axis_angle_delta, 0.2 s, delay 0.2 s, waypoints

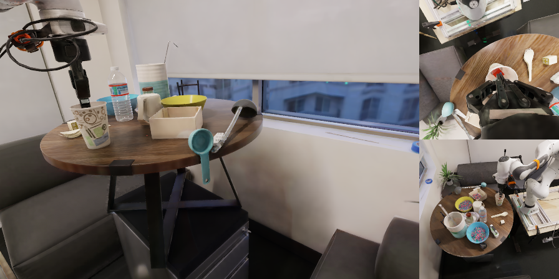R 347 -2 109, 0 1 -100, 32 95 1, 5. Camera 95 -598 223, 73 57 -37, 60 -80 -6

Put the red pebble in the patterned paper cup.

position: 0.0 -0.2 -0.1; rotation: -0.83 0.27 -0.49 0.6; gripper: 0.0
